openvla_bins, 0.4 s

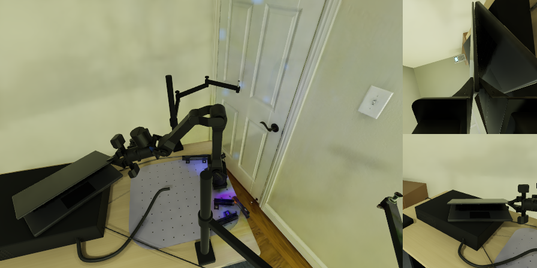R -376 110 818, -96 25 12, 28 87 41, 4. Camera 771, 0 -78 -63

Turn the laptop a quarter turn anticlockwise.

128 121 136 131 134 129 0
